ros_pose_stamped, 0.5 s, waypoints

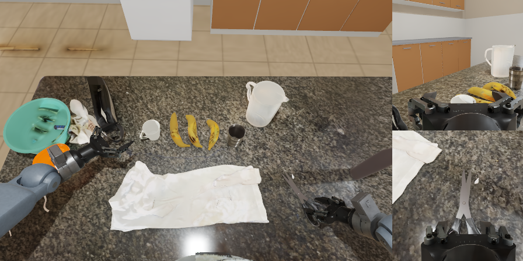R 283 -385 30, 41 28 -87, 56 -83 0, 60. L 512 289 157, 67 -71 -21, -73 -69 0, 103. Camera 109 31 889, 49 0 -87, 0 -100 0
right_pose: {position: {x: 0.2833, y: -0.3846, z: 0.0300}, orientation: {x: -0.923, y: -0.285, z: -0.247, w: 0.076}}
right_gripper: {position: 0.0604}
left_pose: {position: {x: 0.5117, y: 0.2892, z: 0.1572}, orientation: {x: 0.713, y: -0.308, z: 0.578, w: 0.248}}
left_gripper: {position: 0.1029}

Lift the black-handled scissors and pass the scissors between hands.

right_pose: {position: {x: 0.2908, y: -0.3803, z: 0.0128}, orientation: {x: -0.923, y: -0.285, z: -0.246, w: 0.077}}
right_gripper: {position: 0.0201}
left_pose: {position: {x: 0.5116, y: 0.2892, z: 0.1570}, orientation: {x: 0.714, y: -0.309, z: 0.578, w: 0.249}}
left_gripper: {position: 0.1031}
